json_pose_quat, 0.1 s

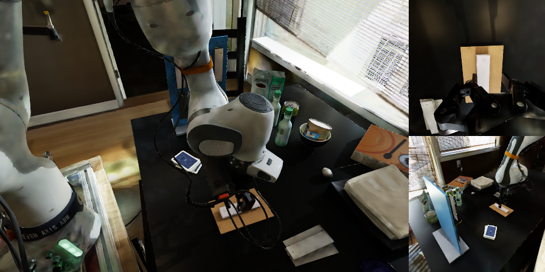R 422 -111 50, -3 5 -100, 23 97 4, 62. Camera 160 -400 626, 37 66 -65, 86 -51 -2
{"arm": {"position": [0.422, -0.111, 0.050], "rotation": [0.020, -0.117, -0.993, -0.022], "gripper": 0.062}}

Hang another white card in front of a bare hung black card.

{"arm": {"position": [0.413, -0.118, 0.044], "rotation": [0.002, -0.095, -0.995, 0.001]}}
